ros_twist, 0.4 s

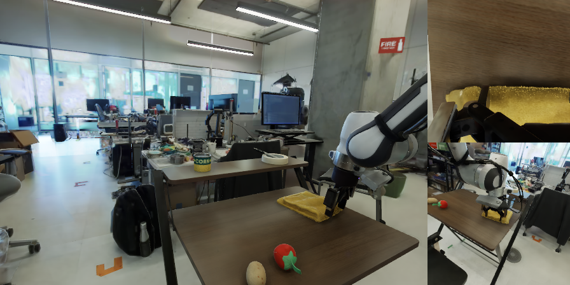R 691 -134 19, 13 0 -99, -22 98 -3, 89. Camera 254 519 366, 90 -40 -17, -40 -92 3

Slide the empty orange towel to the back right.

twist: {linear: {x: -0.063, y: 0.001, z: 0.119}, angular: {x: 0.00, y: 0.00, z: -0.01}}
gripper: {position: 0.089}
